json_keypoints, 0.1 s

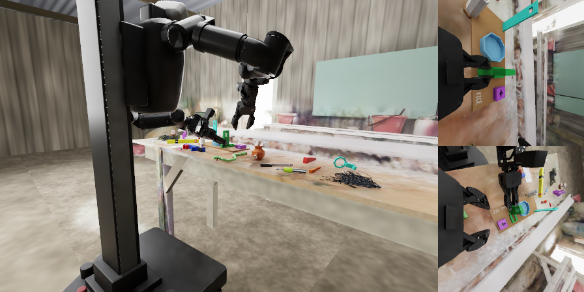R 422 -181 135, 38 43 -82, 81 -58 7, 60. L 461 -34 33, 85 -16 -50, -18 -98 0, 16. Camera -577 -840 258, 76 62 -18, 63 -77 0
{"right": {"points": [377.1, -232.1, 233.4, 389.9, -157.8, 131.9, 454.4, -204.4, 137.3]}, "left": {"points": [359.1, -14.3, 92.8, 457.9, -51.2, 32.7, 464.5, -15.9, 32.6]}}

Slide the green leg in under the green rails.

{"right": {"points": [377.0, -232.0, 233.4, 389.7, -157.7, 131.8, 454.3, -204.3, 137.2]}, "left": {"points": [364.4, -16.1, 93.0, 464.4, -45.5, 32.8, 468.1, -25.9, 32.6]}}
